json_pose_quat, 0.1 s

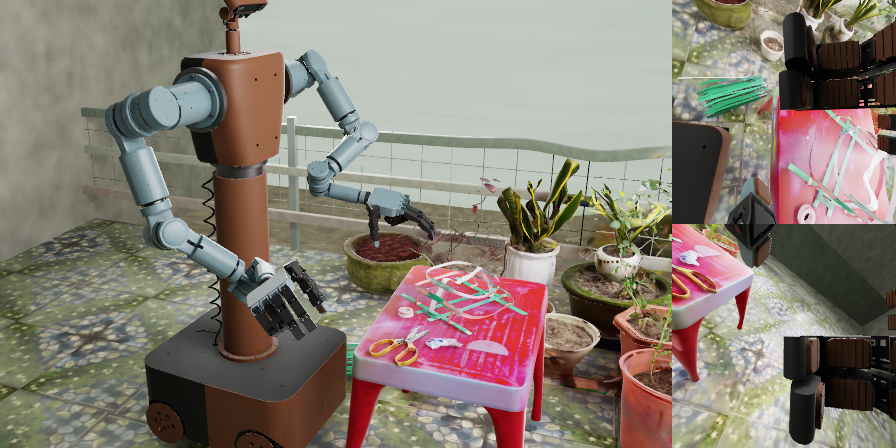R 465 -437 191, 65 25 -72, -27 96 9, 145, tips -79 -43 124, -125 -204 92, -101 -217 86, -14 -82 62, 5 -92 53. L 410 203 153, -9 6 -99, 84 54 -4, 146, tips -81 47 121, -118 210 87, -92 221 83, -12 82 61, 8 91 52. Base. Camera 1090 -1611 902, -41 85 -34, 90 44 0
{"right": {"position": [0.465, -0.437, 0.191], "rotation": [0.362, -0.107, 0.921, 0.093], "gripper": 0.145, "thumb": [-0.079, -0.043, 0.124], "index": [-0.125, -0.204, 0.092], "middle": [-0.101, -0.217, 0.086], "ring": [-0.014, -0.082, 0.062], "little": [0.005, -0.092, 0.053]}, "left": {"position": [0.410, 0.203, 0.153], "rotation": [0.054, -0.479, -0.876, -0.007], "gripper": 0.146, "thumb": [-0.081, 0.047, 0.121], "index": [-0.118, 0.210, 0.087], "middle": [-0.092, 0.221, 0.083], "ring": [-0.012, 0.082, 0.061], "little": [0.008, 0.091, 0.052]}, "base": [0.000, 0.000, 0.000]}

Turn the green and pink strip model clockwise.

{"left": {"gripper": 0.147, "middle": [-0.092, 0.222, 0.083], "little": [0.008, 0.092, 0.053]}, "base": [0.010, 0.002, -0.005]}
